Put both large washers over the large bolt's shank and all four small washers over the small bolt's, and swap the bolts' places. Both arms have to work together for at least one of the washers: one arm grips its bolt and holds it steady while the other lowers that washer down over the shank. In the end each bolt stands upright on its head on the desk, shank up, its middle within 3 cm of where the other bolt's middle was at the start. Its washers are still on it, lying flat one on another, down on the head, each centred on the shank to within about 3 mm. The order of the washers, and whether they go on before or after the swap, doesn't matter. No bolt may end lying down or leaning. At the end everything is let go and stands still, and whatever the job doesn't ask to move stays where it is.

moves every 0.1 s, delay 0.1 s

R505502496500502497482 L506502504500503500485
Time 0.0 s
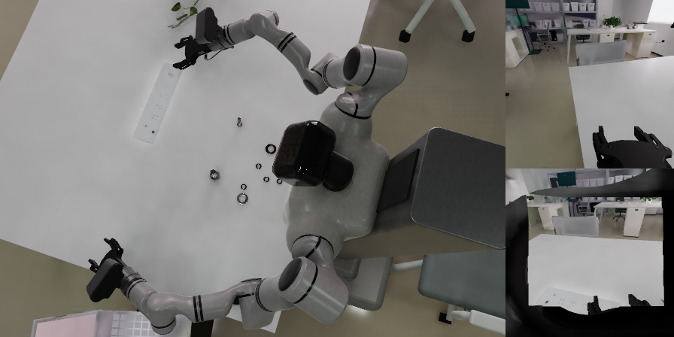C576 R440787408418558501502501600062e546746370 L393789258432557545555499584062e502747229

R510504492500504493482 L512503508500506501486
R523510480499507485488 L527507517501513501490
R534514472498511479500e502505488 L539510524502519501500
R543516463497512476500e499503489 L549513530503523501500e513500481
R549516462497513474500 L554513532503525501500e511499481
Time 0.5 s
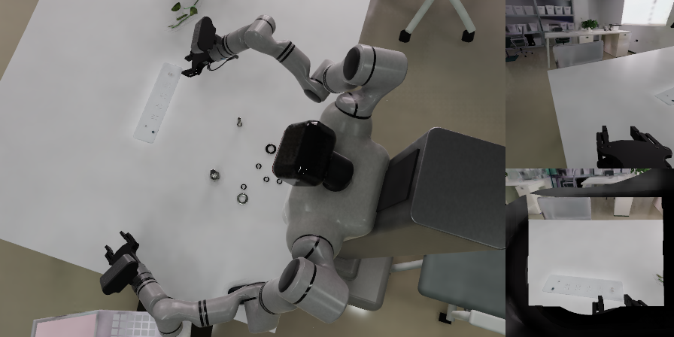C576 R450790399434575509516502599045e545747366 L405792268442555560573500569048e505747227

R550515460495513474500 L556512530503525501500
R547511456493513476500e481495495 L555511532503524501500
R548510457492513476500e482494500 L556511534503522500500
R548509460492512476500 L556511534503520500500
R548510460491512479500 L556513535502514500500
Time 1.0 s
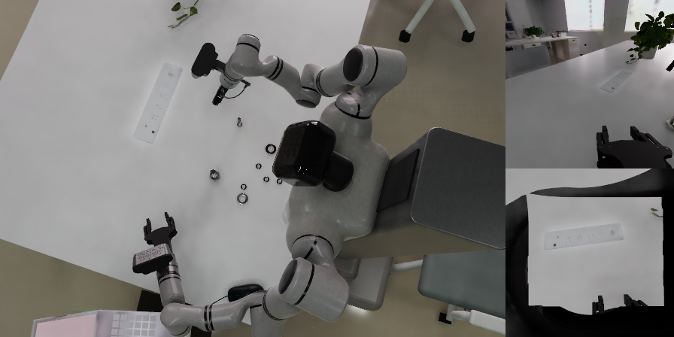C576 R476797378477597509541501591045e539746361 L433798284472551581595501532048e510748223

R547511456490511482500 L556513536501508499500e536510508
R548513456493507488500e517507497 L557515536501503499500e547509510
R547515457496503494500e533511503 L553516532
R551520460498501496500 L547519529
R550523463 L541519528
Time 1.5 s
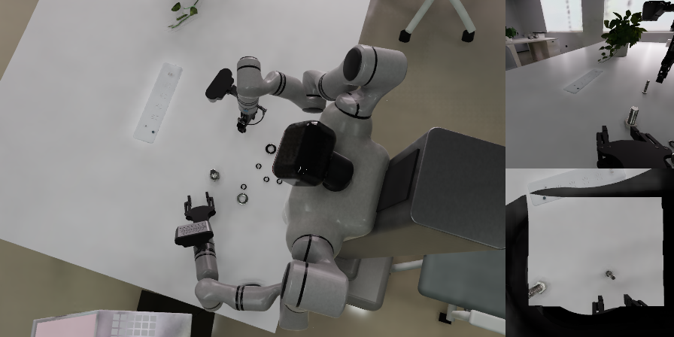C576 R500803356499600500553500585045e543748358 L462806302482550585598500520048e527751228

R541526466 L526515517
R535528472 L513511508
R522522483e528500505 L504506502e502498489
R513516491e515498513 L502502500e498498485
R506508500 L498502496
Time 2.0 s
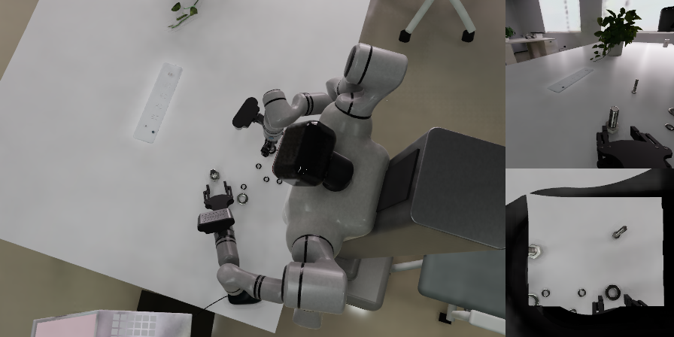C576 R516815342500600499554501584045e562751357 L472811309481550585598500521048e536751229

R504503501 L498501498
hold
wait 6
R500503501
R500506502
R501505502e499497515
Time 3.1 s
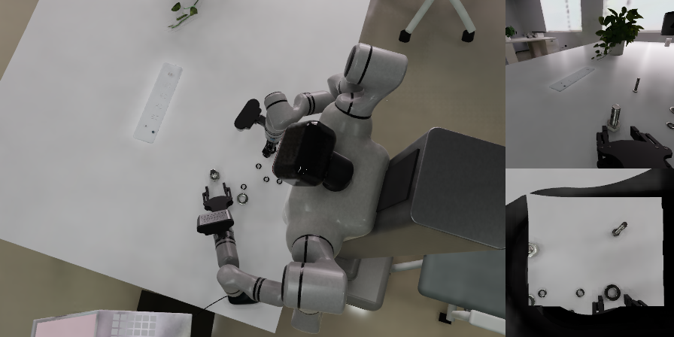C576 R517817342500600500554500584045e563751359 L472812309481550585598500522048e536750227

R501505501e497496520
R500506503
R500504502
R500504501e496496515
R500506502e495494520
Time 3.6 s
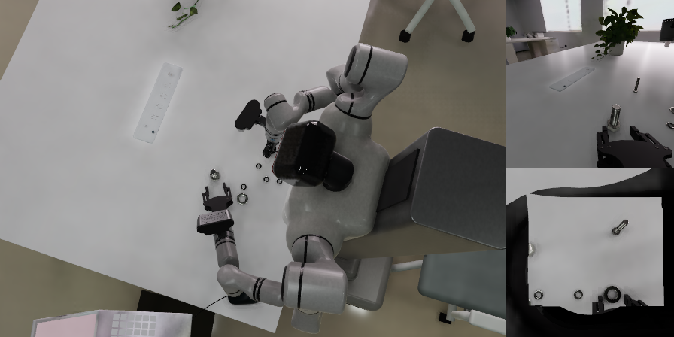C576 R517819342500600499554500584045e562749364 L472812309481550585598500522048e536750227

R499504504
R499504502
R499506500e495495513
R500504501e492493517
R499502503
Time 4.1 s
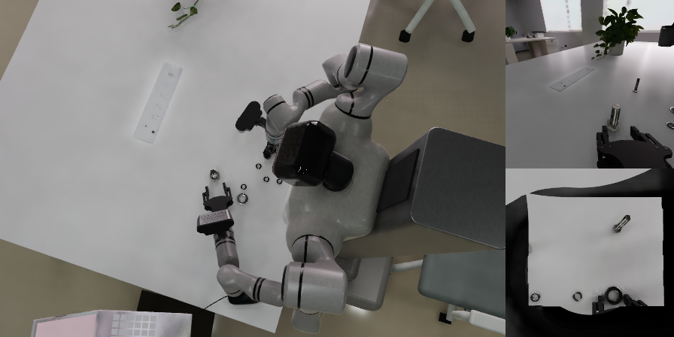C576 R518822343500600499555500584045e561747371 L472812309481550585598500522048e536750227

R498502501
R499502500
R499502500e493495511
R499502500e492494513
R500500500500500500500
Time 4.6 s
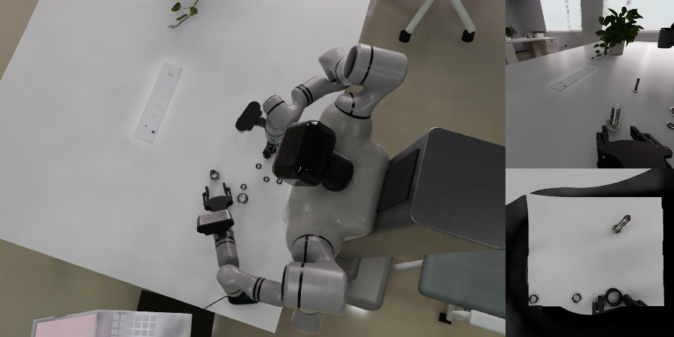C576 R517823343500600499554500584045e559746374 L472812309481550585598500522048e536750227

hold
R500499500
hold
R500500500
R500501500
R500501500500499500481
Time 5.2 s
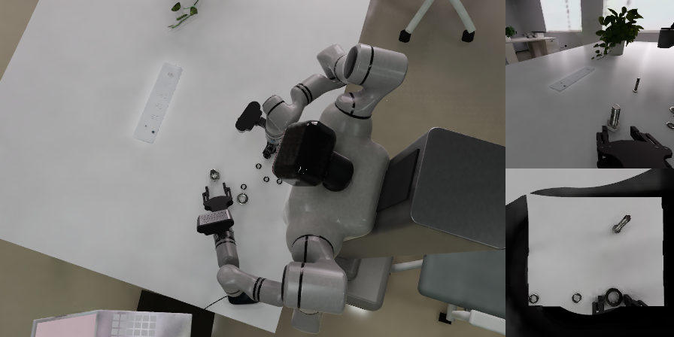C576 R517823343500600499555500584045e558745376 L472812309481550585598500522048e536750227

R500501500500499500481
R500501500500499500488
R500501500500500500490e496497505
R500500500500500500490e496497505
R500500501500499500490
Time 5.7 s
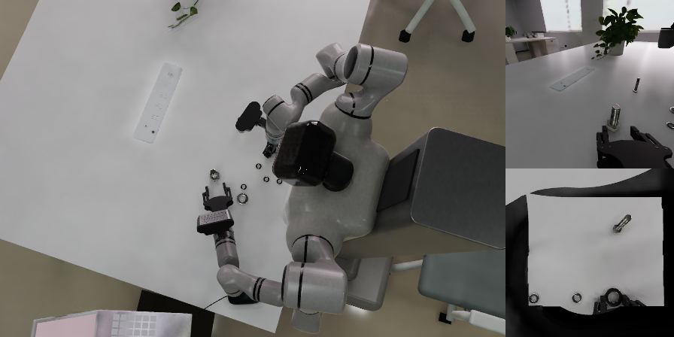C576 R517823343500600499554501584036e557745377 L472812309481550585598500522048e536750227

hold
hold
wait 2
R498495500500501500490 L500504505
R496490500 L499509510
R489483498500503500490 L497515523
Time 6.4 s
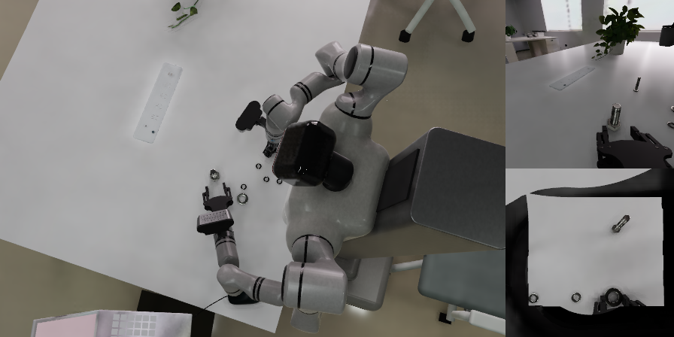C576 R517822343501600499555500584036e556744377 L472813310481550584598500522048e535751228

R485478496500505500490 L495519532e479503508
R477471493500508501490 L495514529e479502503
R472467492500510500490 L493509516
R465471490499512501490e456490494 L495505507500500501467
R461478489499514501490e455486496 L500500505500500500467
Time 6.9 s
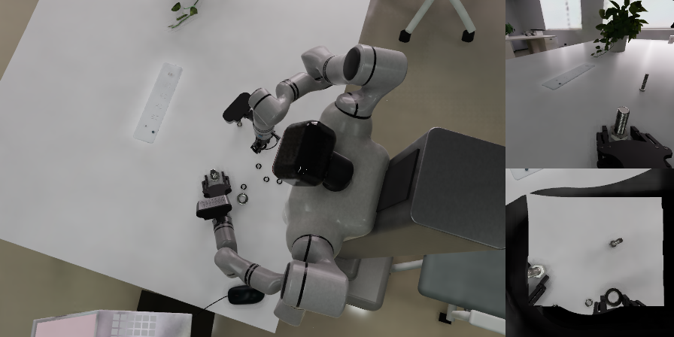C576 R507809342501600500568500574036e544744373 L470821320481550584598500522043e527752231

R457483492500515501490 L500499501500500500477e493498488
R456486491501515500490 L500499500500500501485e491498485
R458492488500515500490 L494497501500499500485
R458496488500515501490e466480491 L493495507500500500485
R458498490500515501490e468477493 L491495524
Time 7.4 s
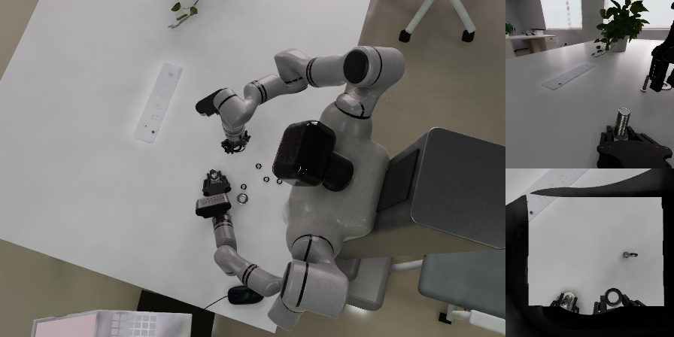C576 R487803338501600500586499550036e525737367 L469820322481551584598499522031e524751229

R458497493500514501490 L486496535e472499511
R461498492500514501490 L487496535e471498511
R464499490500513501490 L488497526
R474500492500508501490 L492502512
R482502494500505501490e487486494 L498501507
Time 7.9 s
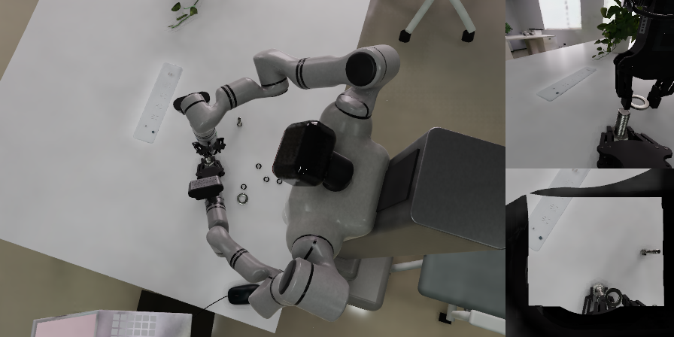C576 R468803335501600500596499527036e513728362 L464820334482550584598500521031e515751234

R490503495500503500490e491488498 L500502501e491498494
R491502498500502500490 L500501501e490497491
R495503499 L496501497
R498503498 L495501496
R500501497 L499501498
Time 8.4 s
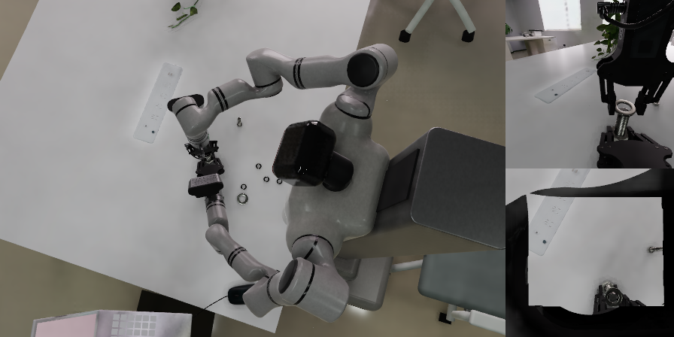C576 R464805334501600500598499521036e509724360 L464821336482550585598500521031e512750234

hold
hold
hold
hold
hold
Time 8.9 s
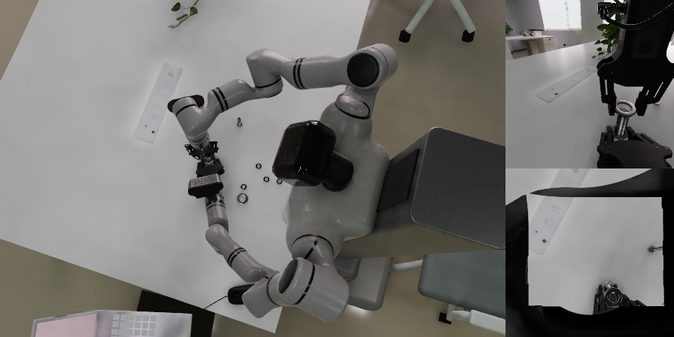C576 R464805333501600500598499522036e509724359 L464821335482550585598499521031e512750234

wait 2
R500501499
R501501498
R501502499
R500504500
R500506500
R501508501e499497505
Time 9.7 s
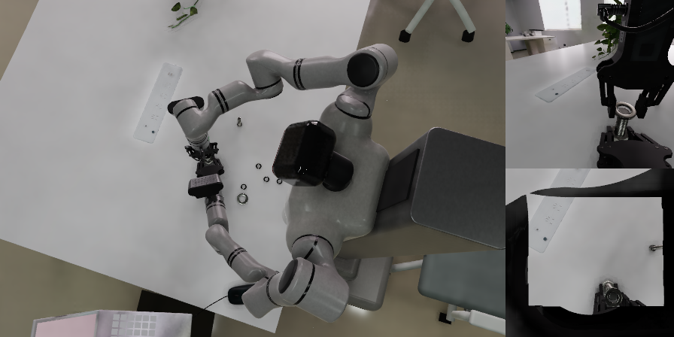C576 R464806333500600500597500522036e509724359 L464821335482550585598499521031e512750234

R501506501e498495506
R499502501
hold
hold
hold
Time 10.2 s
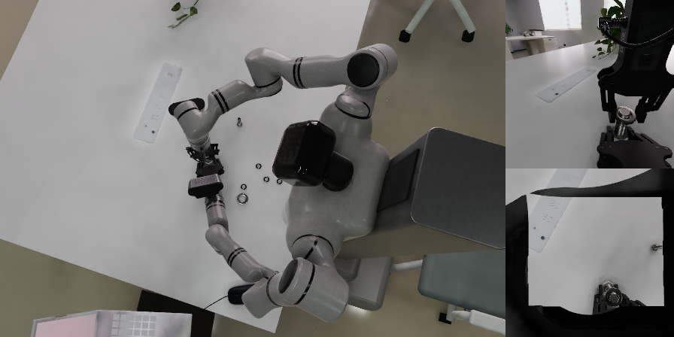C576 R465808333501600500597499523036e509723360 L464821335482550585598500521030e512750234

R499503501
R499506501
R500509500
R500512500
R501510500 Le493498494
R501507500 Le492497493
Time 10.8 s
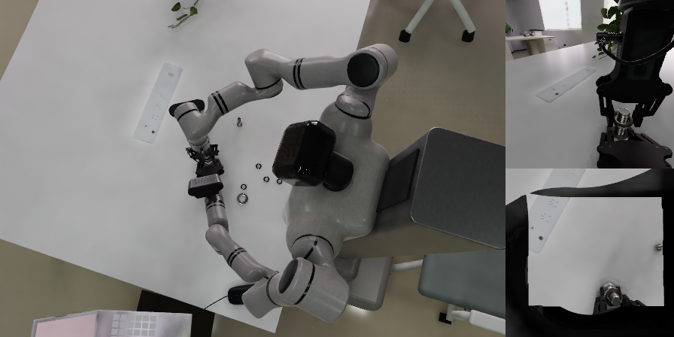C576 R464812333501600500598499522036e509724359 L464821336482550585598500522030e512750234

R500496500500500501514e497494507
R500485500500500500509e496490511
R499478501500500500506
R499476501
R513486499500496500481 L500500500500499500518
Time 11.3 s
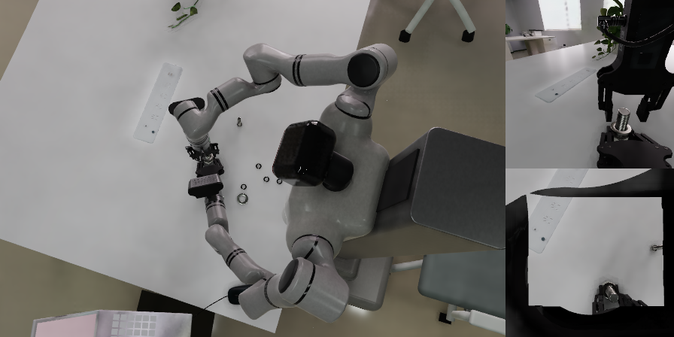C576 R465805333501600500598499522045e509722363 L464821336482550585598499521030e509749232

R524495498500491500481 L499500500500500501518e492497495
R546503498500486499488 L500497495500500500515e491496488
R558503497500482500500 L498496488
R566513496500479499500 L502491476
R566521496500479499500e530520518 L504486466498500501500
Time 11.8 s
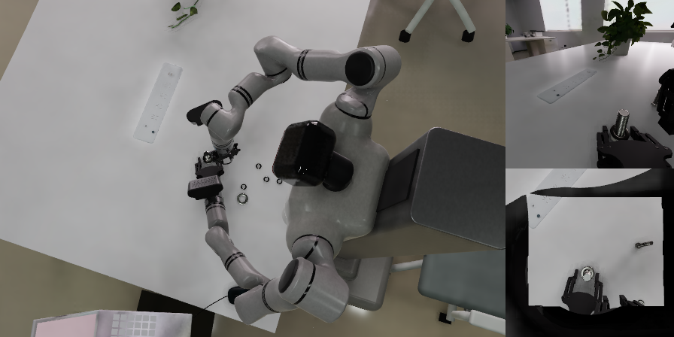C576 R484805330499600500589501546026e516727370 L464818334482549585598499522047e508748227

R558530496500482499500 L499485450496500501500e495480448
R547535496500485500500 L496483441496500501500
R528528497500491500500 L493485436496500500500
R514518496499496500500 L494486437497500499500
R503508498 L491486438
